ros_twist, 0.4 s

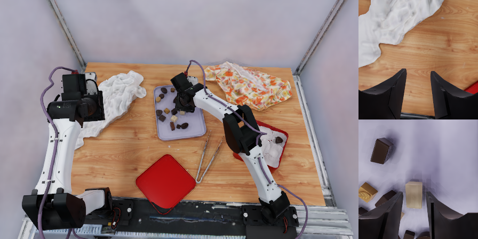R 462 28 26, 51 11 -86, -4 -99 -15, 33. L 288 335 240, 63 7 -77, 12 -99 0, 32. Camera -168 14 976, 51 3 -86, 4 -100 -1

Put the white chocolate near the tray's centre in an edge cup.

right_twist: {linear: {x: -0.001, y: 0.001, z: 0.000}, angular: {x: -0.01, y: 0.01, z: 0.00}}
right_gripper: {position: 0.031}
left_twist: {linear: {x: 0.000, y: 0.000, z: 0.000}, angular: {x: 0.00, y: 0.00, z: 0.00}}
left_gripper: {position: 0.031}
